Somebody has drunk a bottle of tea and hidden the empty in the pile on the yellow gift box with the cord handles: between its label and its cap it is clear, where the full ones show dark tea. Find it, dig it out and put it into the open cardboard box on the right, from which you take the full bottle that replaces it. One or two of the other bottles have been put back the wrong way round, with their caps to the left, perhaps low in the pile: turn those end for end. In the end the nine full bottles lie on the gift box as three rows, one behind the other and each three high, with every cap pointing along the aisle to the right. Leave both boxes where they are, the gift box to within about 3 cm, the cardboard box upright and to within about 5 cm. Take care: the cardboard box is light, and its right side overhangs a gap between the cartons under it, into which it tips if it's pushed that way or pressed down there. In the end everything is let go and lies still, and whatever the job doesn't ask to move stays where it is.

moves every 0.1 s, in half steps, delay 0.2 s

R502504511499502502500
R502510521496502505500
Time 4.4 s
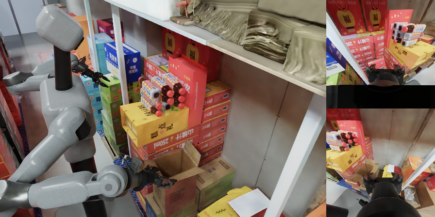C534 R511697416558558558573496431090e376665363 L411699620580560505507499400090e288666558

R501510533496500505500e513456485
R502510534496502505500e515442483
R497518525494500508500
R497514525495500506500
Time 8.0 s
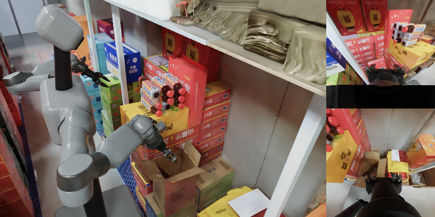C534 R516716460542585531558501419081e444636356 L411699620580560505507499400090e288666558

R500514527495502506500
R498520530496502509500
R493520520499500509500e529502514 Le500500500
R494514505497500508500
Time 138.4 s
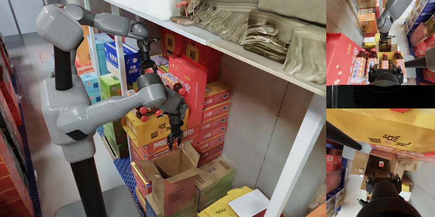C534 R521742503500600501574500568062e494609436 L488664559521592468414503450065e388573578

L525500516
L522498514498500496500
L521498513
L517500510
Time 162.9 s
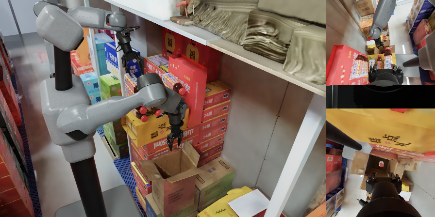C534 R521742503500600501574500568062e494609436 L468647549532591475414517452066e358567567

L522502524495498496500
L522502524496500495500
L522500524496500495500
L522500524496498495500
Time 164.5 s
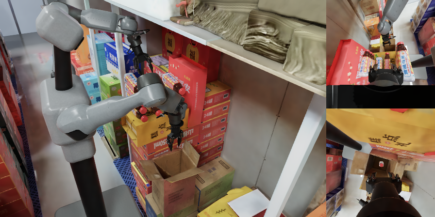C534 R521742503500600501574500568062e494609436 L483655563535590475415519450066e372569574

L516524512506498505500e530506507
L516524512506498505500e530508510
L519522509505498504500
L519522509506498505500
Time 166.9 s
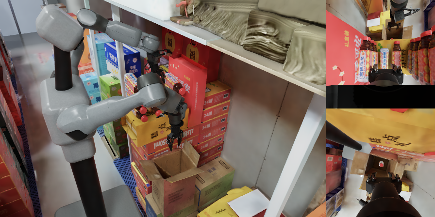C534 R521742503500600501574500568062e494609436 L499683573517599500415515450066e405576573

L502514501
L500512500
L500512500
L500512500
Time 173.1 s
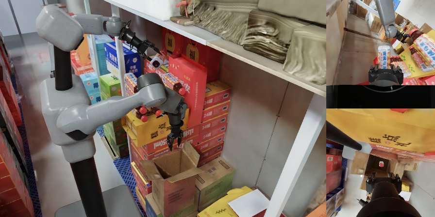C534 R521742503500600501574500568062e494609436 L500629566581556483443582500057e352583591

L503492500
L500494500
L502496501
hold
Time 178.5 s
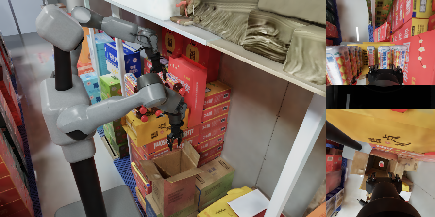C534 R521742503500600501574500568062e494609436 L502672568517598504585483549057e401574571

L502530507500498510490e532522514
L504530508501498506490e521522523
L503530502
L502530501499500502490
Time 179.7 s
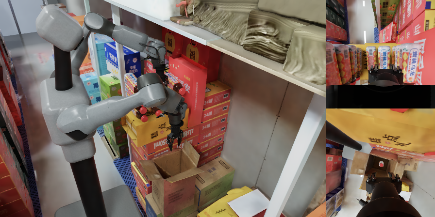C534 R521742503500600501574500568062e494609436 L502689568504600503586495551057e413582574

L499534502
L499532502
L497522500
L497524500
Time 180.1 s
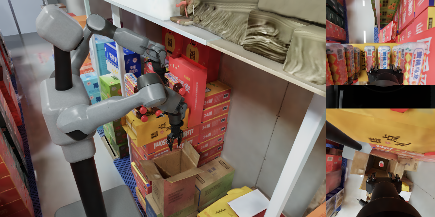C534 R521742503500600501574500568062e494609436 L502694568505600503586495551057e415585577

L499530502
L497534500
L497524500
L499518502
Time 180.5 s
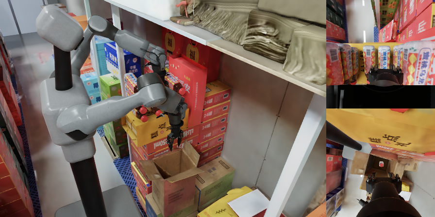C534 R521742503500600501574500568062e494609436 L503698568505600503586494551057e416586578

L499518502
L497514500500500500514
L496508502500500500507
L498504503
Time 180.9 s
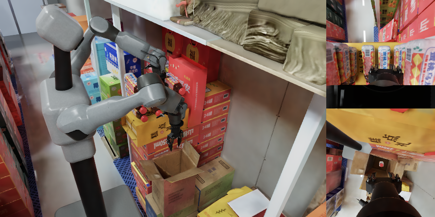C534 R521742503500600501574500568062e494609436 L503702568505600503586495551057e417588579

L497506500
L497506500
L497506500
L497482500
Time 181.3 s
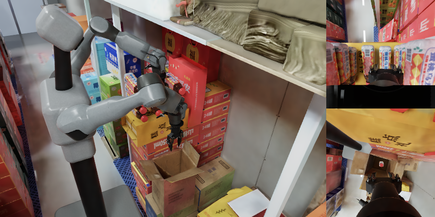C534 R521742503500600501574500568062e494609436 L503702568505600503586494551064e417588579

L496458499
L500422500
L502404501
L498396499499502492500
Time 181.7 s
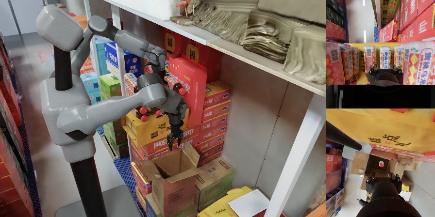C534 R521742503500600501574500568062e494609436 L502697568504600502586496551064e415585578

L490398493497502488500
L469406482491502481500
L457414471488504476500
L452424470489506475500
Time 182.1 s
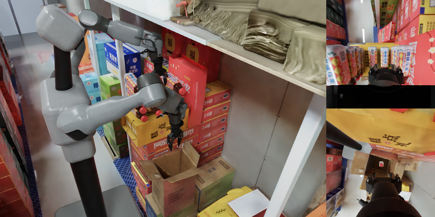C534 R521742503500600501574500568062e494609436 L500676567511599500586491550064e404578576

L457432471492506474500e388478507
L455430470490504476500e390482501
L452426475489504477500
L458434477487504483500
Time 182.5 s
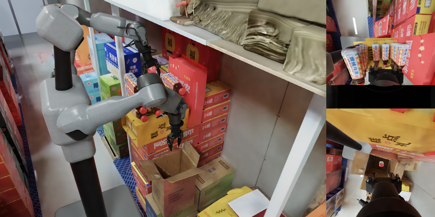C534 R521742503500600501574500568062e494609436 L492659561529595491585479549064e381574581

L464442478485504489500
L481468486491502496500
L495490496e490494490
Le499492487
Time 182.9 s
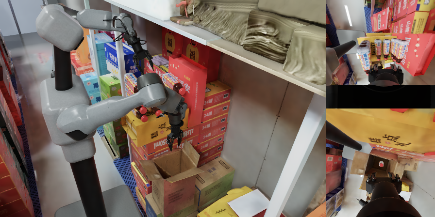C534 R521742503500600501574500568062e494609436 L484646557539590482583474549064e365575584

hold
hold
hold
hold
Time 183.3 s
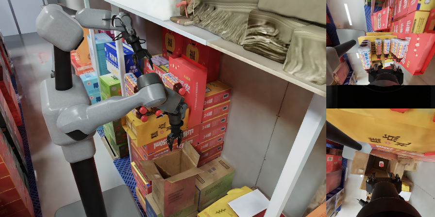C534 R521742503500600501574500568062e494609436 L484646557539590481583474549064e364574583

L489502495500500503500
L479504487498500506500
L473504483497502508500
L476502485498502506500
L476502485498500506500e490488480
L473502486497500508500e489486477
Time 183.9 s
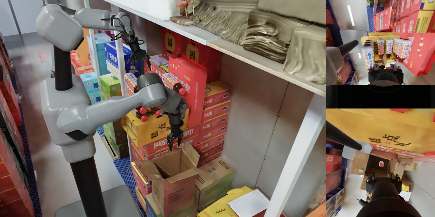C534 R521742503500600501574500568062e494609436 L480646554535591480584478549064e363574582

L474502488498500506500
L478502489498500506500
L479502487498500506500
L481502489498500506500
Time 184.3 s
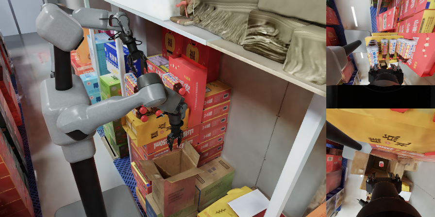C534 R521742503500600501574500568062e494609436 L475647552531592479585482549064e361572579

L483502490e493490480
L484502491498500503500e492488477
L486502495
L489502495499500504504
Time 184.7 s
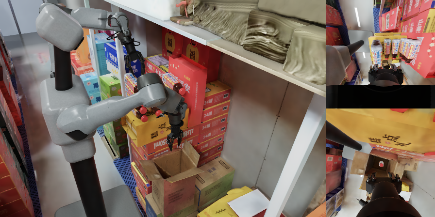C534 R521742503500600501574500568062e494609436 L472647549528593477586486549064e360571577

L489502492
L489500495
L489500495498500503500
L492500494e499492484
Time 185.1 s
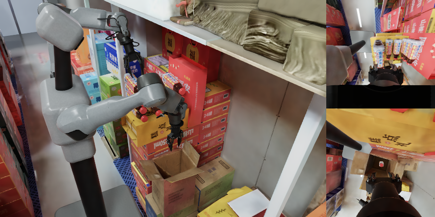C534 R521742503500600501574500568062e494609436 L470647548526594477586488549067e359570575

L494500495e499490482
L492498497
L491500496500500503500
L491502496
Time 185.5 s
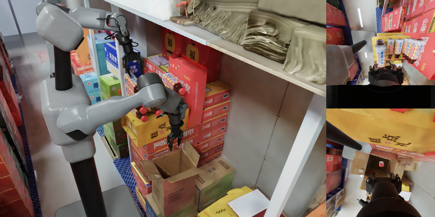C534 R521742503500600501574500568062e494609436 L468647547525594476586490549067e358569573

L492500497498500503500
L491500496
L492500497
L494500495499500502500e498494486
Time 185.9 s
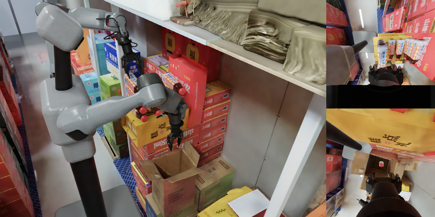C534 R521742503500600501574500568062e494609436 L466648546523594475587491549067e358569572

L494500495e500492483
L496500499
hold
hold
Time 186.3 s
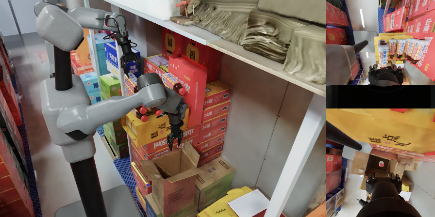C534 R521742503500600501574500568062e494609436 L465648545523594475587492549067e357568570

hold
L497512500
L494524501499502502500
L494530501
L496532502
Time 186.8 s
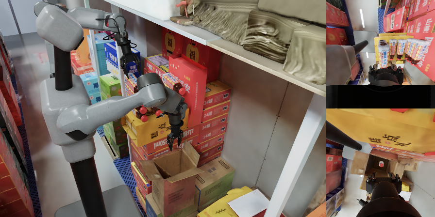C534 R521742503500600501574500568062e494609436 L465649545522594475587493549067e357568570

L496522502
L499522502
L502524501
L499530502
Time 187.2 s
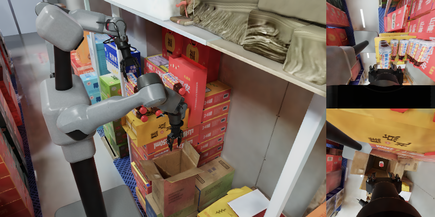C534 R521742503500600501574500568062e494609436 L464654545522594474587493549067e358569572

L499522502
L499518502
L502516501
L502512501500502500471
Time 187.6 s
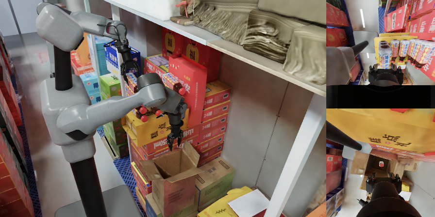C534 R521742503500600501574500568062e494609436 L464658546522594474587493549067e359569573

L500504500500502500471
L498502499500500500480
L499502502500500500482
L497502500500500503482
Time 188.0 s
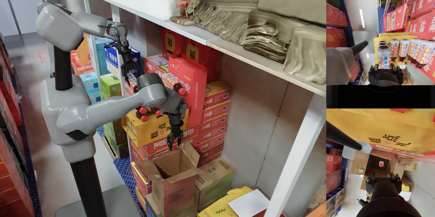C534 R521742503500600501574500568062e494609436 L464660546522594474587493548057e359569574

L498502499500500503482
L500484500
L500466500
L506448502
L512438504502500494490
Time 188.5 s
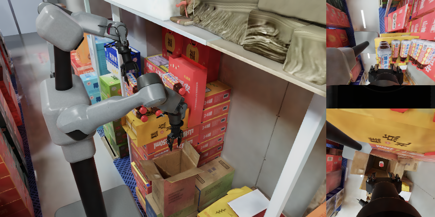C534 R521742503500600501574500568062e494609436 L463659545519595474588495548056e359569573

L510458503
L510478503
L506490502
L508490503
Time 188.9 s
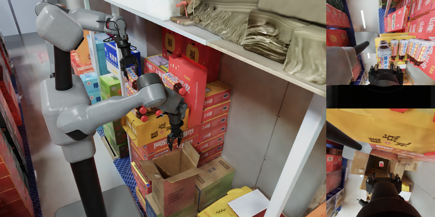C534 R521742503500600501574500568062e494609436 L463652545520595474588494548056e358568571

L508490503
L506490502
L504494501
L503496500
hold
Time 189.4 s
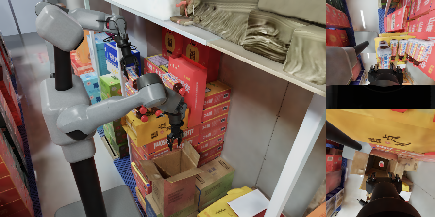C534 R521742503500600501574500568062e494609436 L464651546521594474588494548056e358568571

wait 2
L511502505497498498490
L522504511
L527506514494498498490
L527506514495500496490
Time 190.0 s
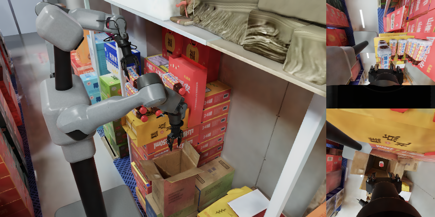C534 R521742503500600501574500568062e494609436 L465651546522594475587493548056e358568571

L519506511495500496490
L516512509
L519518511496498499490
L521520513
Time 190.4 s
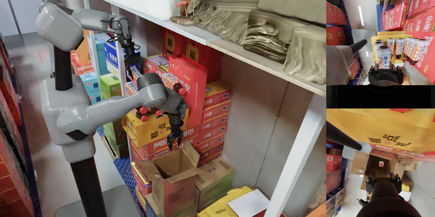C534 R521742503500600501574500568062e494609436 L470652549524593472587492549056e362569575

L522518511497500498490
L520518510497500498490
L519520511
L521520513496498499490
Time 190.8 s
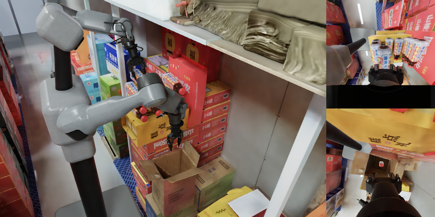C534 R521742503500600501574500568062e494609436 L474655550525592470587492549056e365570577

L514514508
L510518507
L509524504
L510528507
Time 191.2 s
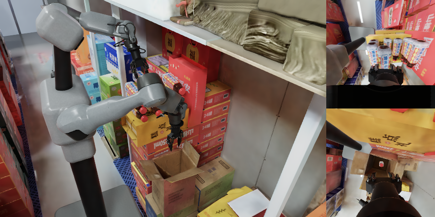C534 R521742503500600501574500568062e494609436 L478659553526591469586492550056e369572579

L508530506
L509530504
L509530504
L508530506
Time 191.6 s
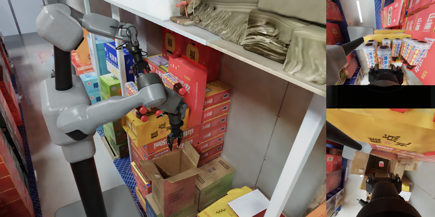C534 R521742503500600501574500568062e494609436 L480664554527591469586492551056e372572581

L505524504
L506522505
L509526504
L508530506
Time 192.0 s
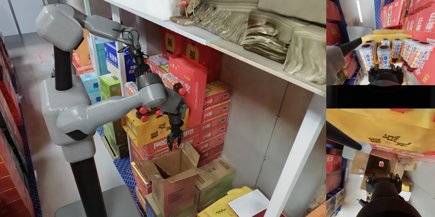C534 R521742503500600501574500568062e494609436 L482669555526591468586493550056e375574582

L508530506
L508530506
L508530506
L505518504
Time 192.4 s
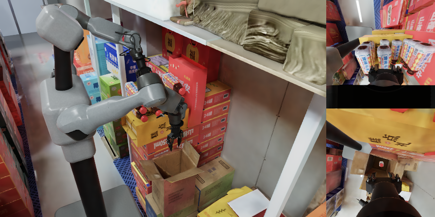C534 R521742503500600501574500568062e494609436 L484674556526591468586493550056e378575584

L504520501
L506524502
L505532504
L505532504
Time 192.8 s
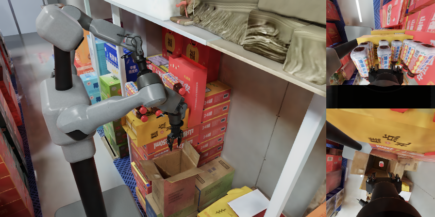C534 R521742503500600501574500568062e494609436 L485678557527591468586492551056e381576585

L502524501
L498524499
L500528497
L495532496
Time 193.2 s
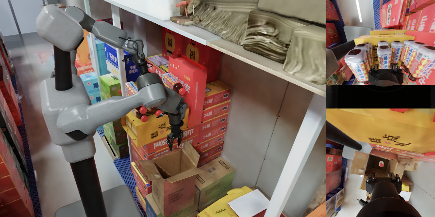C534 R521742503500600501574500568062e494609436 L487683558527591469586492551056e384578586

L494524495
L495520496
L495514496497502500514
L495508496499502502510
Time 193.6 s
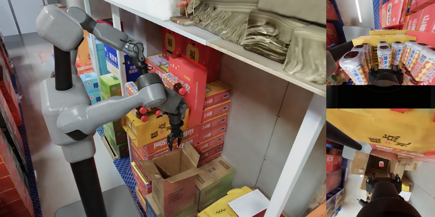C534 R521742503500600501574500568062e494609436 L487687558527591469586492551056e386579587

L495504496499500502507
L494506498
L494506498
L494506498
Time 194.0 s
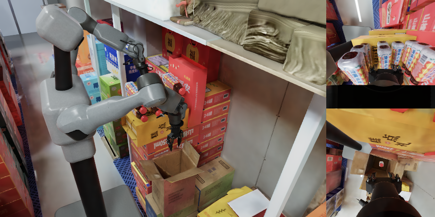C534 R521742503500600501574500568062e494609436 L487688558527591468586492550066e386579587

L494486498
L494464498
L494434495
L490418493
L485412489
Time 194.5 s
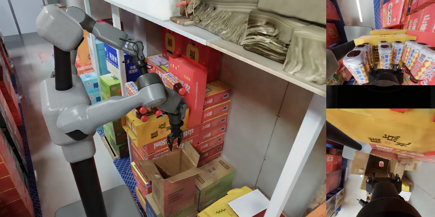C534 R521742503500600501574500568062e494609436 L485683558525591468586494550066e384578586

L478414486
L477428484
L482440487
L490468493
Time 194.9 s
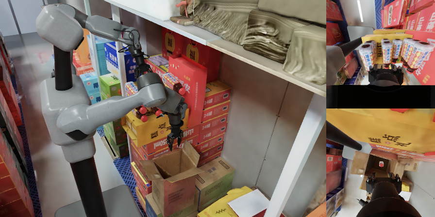C534 R521742503500600501574500568062e494609436 L481667555526591467586494550066e375574582

L498488499
hold
hold
L489502495
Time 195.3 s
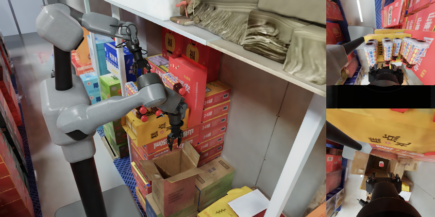C534 R521742503500600501574500568062e494609436 L480661554526591468586493550066e371572580

L479502487503500500500
L475502484504500498500
L483502490
L483504490503500500500
L480504490
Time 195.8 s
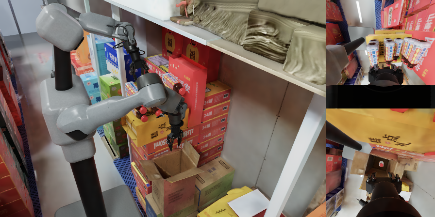C534 R521742503500600501574500568062e494609436 L476661552527591469586491550066e367572579

L478502486501502498500
L481502489501500498500
L483502490503500500500
L484502491
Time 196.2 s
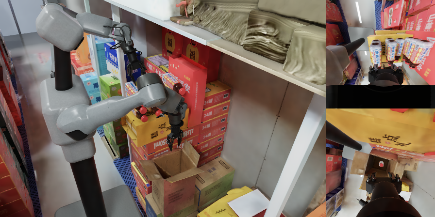C534 R521742503500600501574500568062e494609436 L473661550528591471586490550066e364571578

L486502492501500498500
L486502492
L488502493503500500500
L490502493
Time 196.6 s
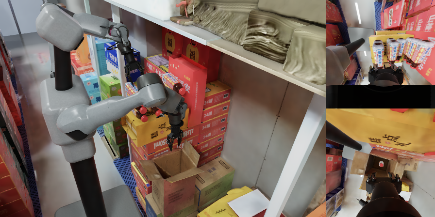C534 R521742503500600501574500568062e494609436 L470661548529592472586488550066e360571577

L492502494
L492502494
L492502494
L492502494501500498500
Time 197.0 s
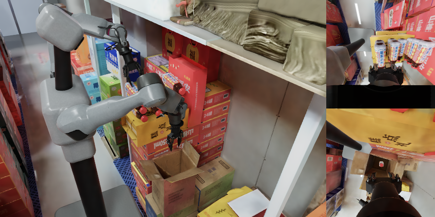C534 R521742503500600501574500568062e494609436 L468661547529592473586488550066e358571577

L492502494
L489502495
L491502496
L492502494501500498500
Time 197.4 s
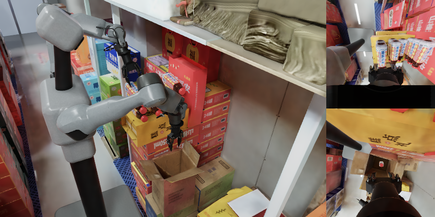C534 R521742503500600501574500568062e494609436 L467661546529592474586487550066e357571576

L492502494
L489502495
L492500497503500500500
L497500498
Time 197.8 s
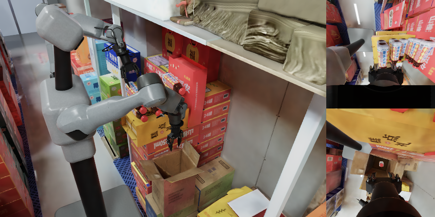C534 R521742503500600501574500568062e494609436 L465661546530592474586486550066e355571576

hold
hold
hold
hold
